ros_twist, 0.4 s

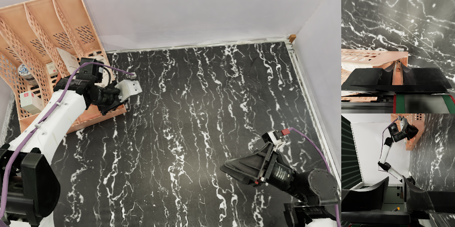R 239 -149 190, 58 82 -1, -3 1 -100, 42. L 503 175 38, 28 -38 -88, -94 -30 -17, 9. Camera 156 4 750, 38 -3 -92, -8 -100 0

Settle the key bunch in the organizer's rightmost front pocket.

right_twist: {linear: {x: 0.001, y: 0.000, z: -0.001}, angular: {x: 0.00, y: 0.00, z: 0.00}}
right_gripper: {position: 0.042}
left_twist: {linear: {x: -0.007, y: 0.009, z: 0.015}, angular: {x: 0.01, y: 0.00, z: 0.00}}
left_gripper: {position: 0.008}
